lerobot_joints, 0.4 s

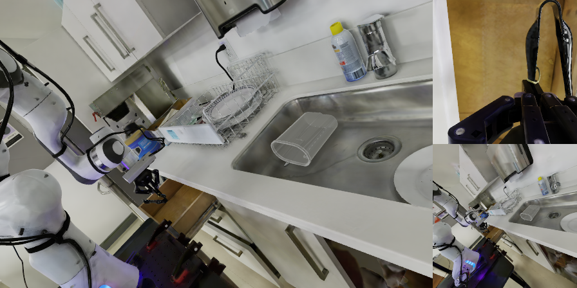R joints 46 22 3 -145 -7 169 -36, 288 347 7, 1 0 -100, -100 1 -1, 6. Camera 164 -696 443, 38 84 -38, 63 -54 -55
{"j1.pos": 45.8, "j2.pos": 22.4, "j3.pos": 3.1, "j4.pos": -145.4, "j5.pos": -7.1, "j6.pos": 168.8, "j7.pos": -35.6, "grip.pos": 7}

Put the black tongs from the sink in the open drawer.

{"j1.pos": 49.3, "j2.pos": 39.2, "j3.pos": 0.8, "j4.pos": -135.1, "j5.pos": -7.6, "j6.pos": 175.4, "j7.pos": -33.5, "grip.pos": 0}
